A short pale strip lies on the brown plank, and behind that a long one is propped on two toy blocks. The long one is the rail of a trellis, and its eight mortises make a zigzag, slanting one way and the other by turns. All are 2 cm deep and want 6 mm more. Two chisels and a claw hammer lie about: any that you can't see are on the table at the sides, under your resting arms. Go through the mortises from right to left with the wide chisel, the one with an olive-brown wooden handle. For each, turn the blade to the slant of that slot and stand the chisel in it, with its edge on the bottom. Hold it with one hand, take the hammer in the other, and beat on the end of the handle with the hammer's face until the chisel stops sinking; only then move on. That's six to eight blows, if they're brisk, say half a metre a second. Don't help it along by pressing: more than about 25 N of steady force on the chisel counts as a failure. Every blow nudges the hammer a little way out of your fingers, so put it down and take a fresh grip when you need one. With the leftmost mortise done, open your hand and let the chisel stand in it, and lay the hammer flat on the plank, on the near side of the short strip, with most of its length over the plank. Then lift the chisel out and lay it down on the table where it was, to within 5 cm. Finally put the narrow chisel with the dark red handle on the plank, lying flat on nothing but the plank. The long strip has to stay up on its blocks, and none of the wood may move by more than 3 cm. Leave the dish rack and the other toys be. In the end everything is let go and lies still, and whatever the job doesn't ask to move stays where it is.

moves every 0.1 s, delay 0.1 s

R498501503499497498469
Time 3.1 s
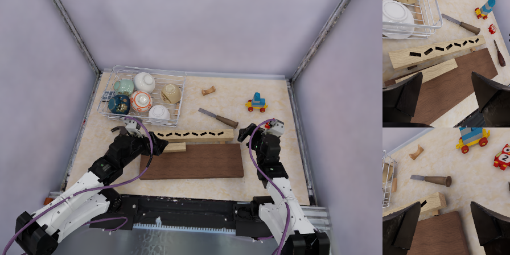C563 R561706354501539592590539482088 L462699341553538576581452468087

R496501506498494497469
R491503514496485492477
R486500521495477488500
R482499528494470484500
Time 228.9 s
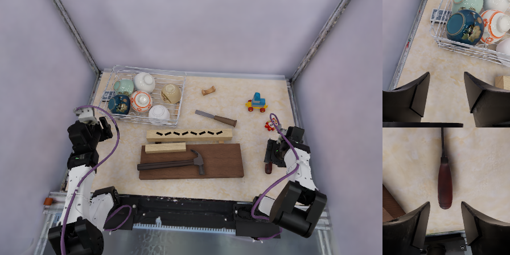C563 R589734327506596527597500476055 L397700357486542590599497517060

R505526518504502498500
R504518516504502498500
R502511512504502498500
R501507508503502498500
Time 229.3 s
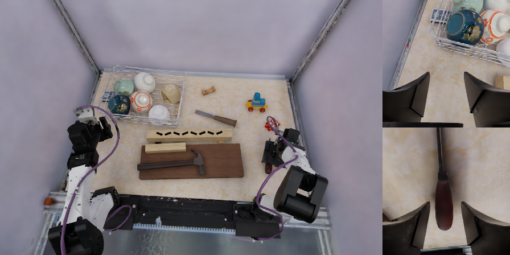C563 R591741331507595529597500475055 L397700357486542590599497517060

R499505504
R499504501
R499503499
R499503497
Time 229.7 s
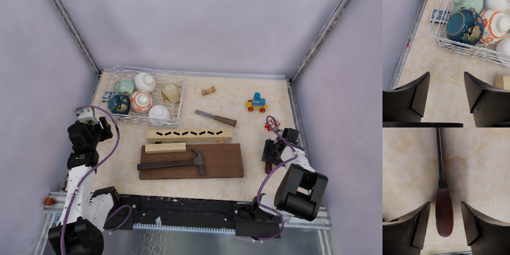C563 R591742333508595531597500475055 L397700357486542590599497517060

R498503496
R498503496
R499502497
hold
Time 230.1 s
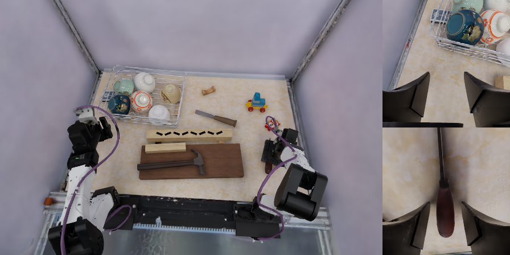C563 R590742333508595531597500475055 L397700357486542590599497517060

hold
hold
hold
hold
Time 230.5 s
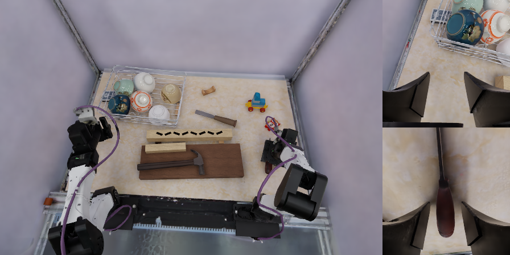C563 R590742332509595530596500474055 L397700357486542590599497517060

R500500500499499500460
R499500500499499500460
R499500500500499500460
R500500500500499501472
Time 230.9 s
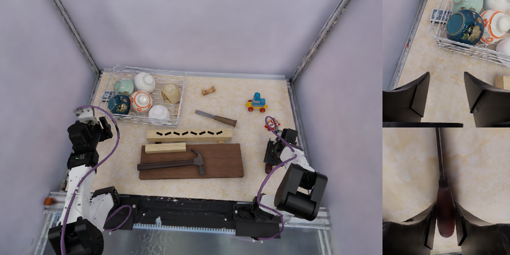C563 R590742332509595530596499474029 L397700357486542590599497517060

R500500500500499501472
R500500500500499501472
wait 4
R498492499
R497484498
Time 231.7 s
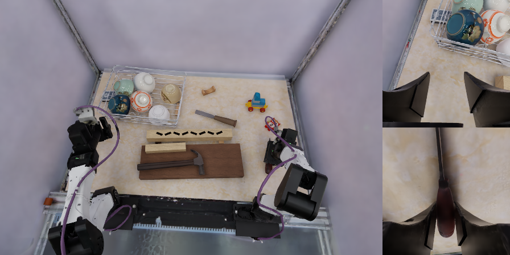C563 R590742332509595530597499475029 L397700357486542590599497517060

R494462495
R492440493
R485431495503495499490
R476433496503489499490
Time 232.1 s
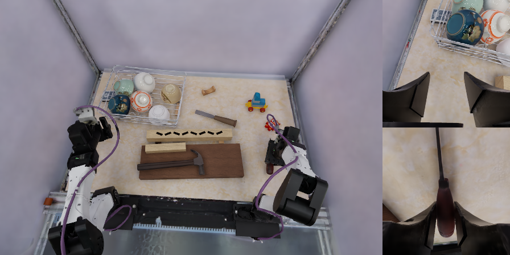C563 R589731332508595530597499476029 L397700357486542590599497517060

R461459490500479500490
R452480485496471501490
R447492486497466501490
R445494490499463501490
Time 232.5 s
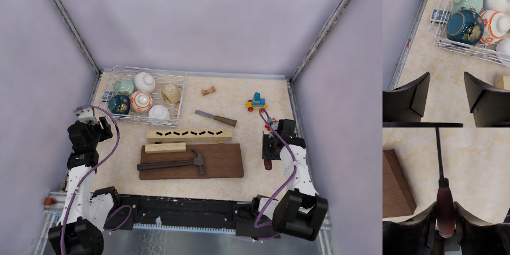C563 R577722331501595530600499502029 L397700357486542590599497517060

R445494494502462501490
R446495494502462501490
R447496494502462501490
R447496495502462501490
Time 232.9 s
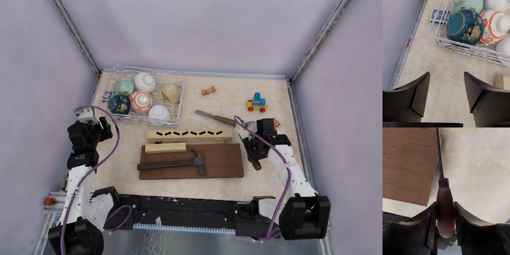C563 R560721330489595527591499541029 L397700357486542590599497517060

R446496496502462501490
R446496498502462502490
R451500503503466503490
R457504507504471504490
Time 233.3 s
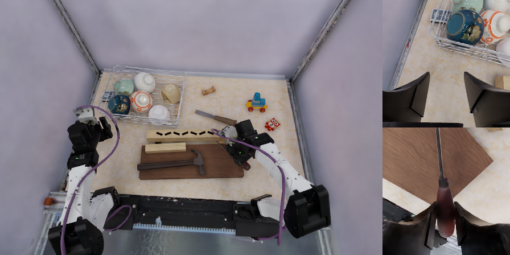C563 R544723327480596518568500574029 L397700357486542590599497517060

R470514511504481504490
R478520513505488504490
R486519513505494505490
R490518508505497504490
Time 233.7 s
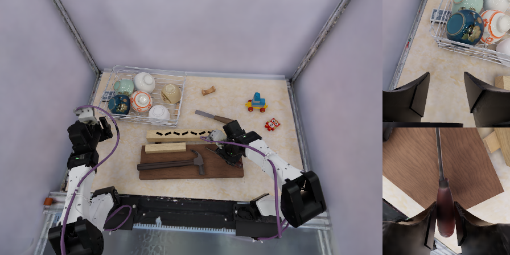C563 R539729329478596514555500583029 L397700357486542590599497517060

R491512507504498504490
R491507507504499505490
R492504506504499504490
R493503504503500504490
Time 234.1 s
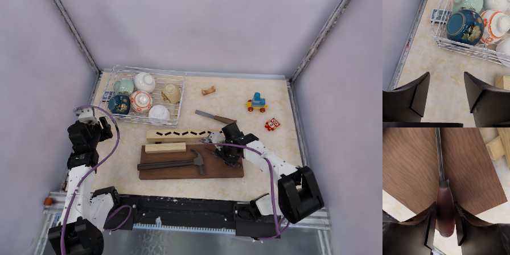C563 R538733330476596516554499584029 L397700357486542590599497517060

R495502502502500503490
R495501501502500503490
R495500501
R496500501
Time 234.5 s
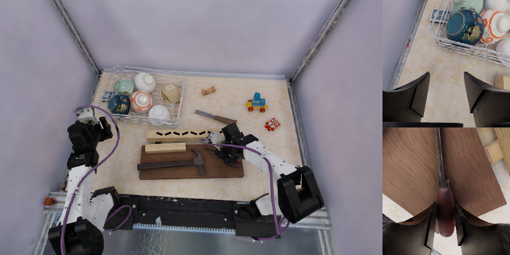C563 R538733330476596517554499584029 L397700357486542590599497517060

R496500501
R496500501
R496500501
R496500501
R496500501
R496500501
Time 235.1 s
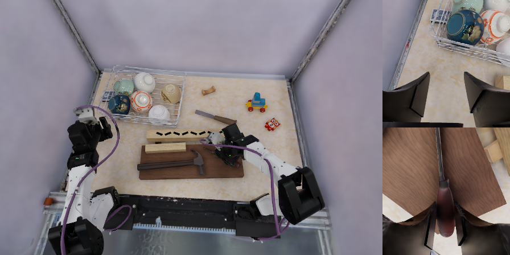C563 R538733330475595518554498584029 L397700357486542590599497517060

R496500501
R496500501
R496500501
R496501501500500501523
R496500501500500501523
R496500501500500501522
R501501497
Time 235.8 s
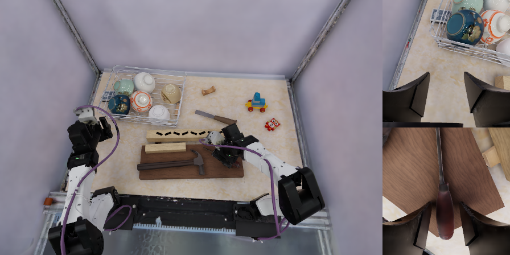C563 R535733332472594520553498585052 L397700357486542590599497517060

R505501496497501498500
R506501496497501497500
R506501496498501497500
R506501496498501497500
R506501496498501497500
R506501496498501498500
R505501497498501498500
R505500497
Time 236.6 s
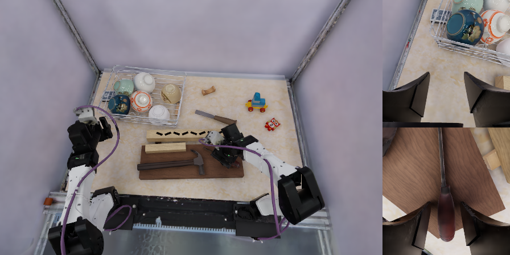C563 R535733331472594519553499585052 L397700357486542590599497517060

R503500498
R504489498
R505477498
R510455498
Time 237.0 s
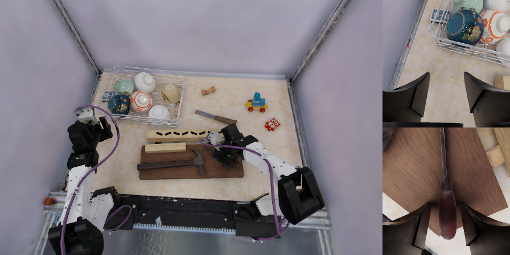C563 R537733328475596514553502585052 L397700357486542590599497517060

R513433501504500501500
R518420502506500502500
R522420498505498502500
R521441492
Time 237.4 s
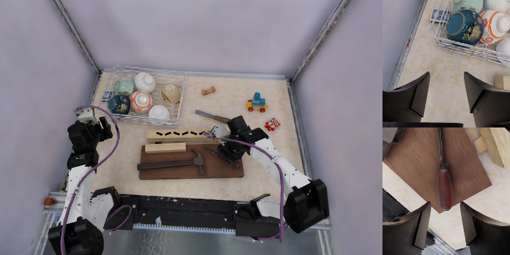C563 R541712330474595519556498583052 L397700357486542590599497517060

R517459489499496500500
R508479490498496500500
R502488494500496502500
R497492500502497503500
